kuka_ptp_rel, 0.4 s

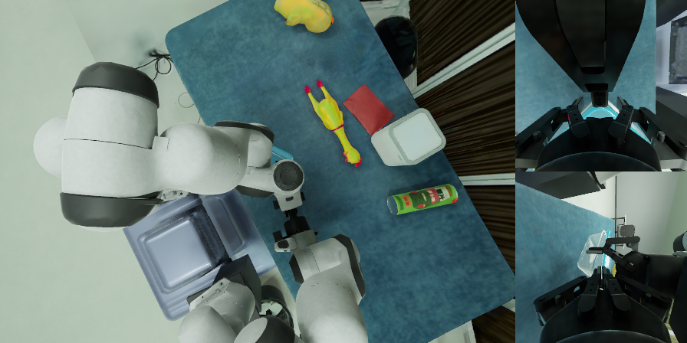R joints 12 17 3 -157 108 112 51, 309 36 82, 9 94 -33, 4 32 94, 3. L joints -20 3 -10 -163 1 166 22, 313 68 50, 0 0 -100, -99 13 0, 65. Camera 240 68 1044, 2 6 -100, 91 -42 0

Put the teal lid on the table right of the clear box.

R: PTP_REL {A1 0.45, A2 -0.75, A3 0.57, A4 -0.10, A5 1.00, A6 0.40, A7 0.33}
R: GRIP(0.0)
